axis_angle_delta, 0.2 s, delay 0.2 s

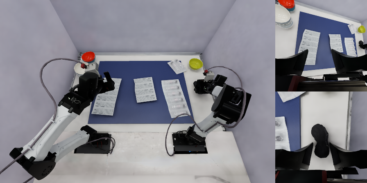R 365 -456 27, 70 4 -71, 4 -100 -1, 64. L 267 203 254, 85 -10 -51, 5 -96 26, 90. Camera -113 14 851, 48 0 -88, 0 -100 0

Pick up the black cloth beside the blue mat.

right position: 0.1 -0.4 -0.3; rotation: -0.78 0.12 -0.61 0.8; gripper: 4.5
left position: 0.0 0.0 0.0
